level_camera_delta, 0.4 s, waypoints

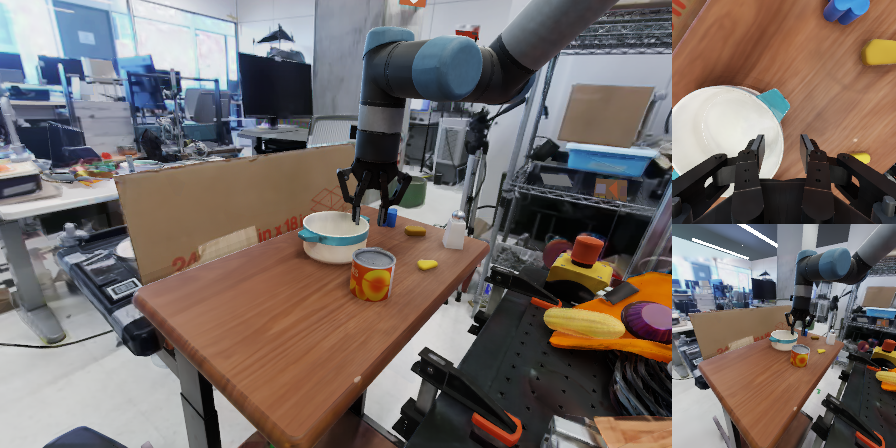R 76 212 575, 0 100 0, 100 0 2, 36. Camera 282, 2 38 93, 100 -7 0

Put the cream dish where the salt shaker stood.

R501525498499500500500
